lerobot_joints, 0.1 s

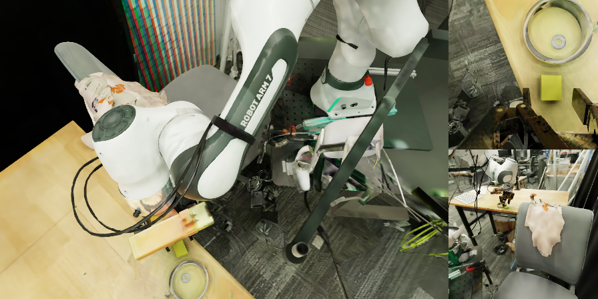R joints 35 31 12 -96 19 129 93, 438 547 26, -19 30 -93, 87 50 -2, 50. Camera 336 652 686, 2 -46 -89, -100 -7 1
{"j1.pos": 35.4, "j2.pos": 31.0, "j3.pos": 12.1, "j4.pos": -95.7, "j5.pos": 19.0, "j6.pos": 129.4, "j7.pos": 93.3, "grip.pos": 57}

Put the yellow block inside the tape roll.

{"j1.pos": 36.3, "j2.pos": 34.7, "j3.pos": 12.0, "j4.pos": -93.8, "j5.pos": 17.7, "j6.pos": 131.3, "j7.pos": 92.0, "grip.pos": 57}
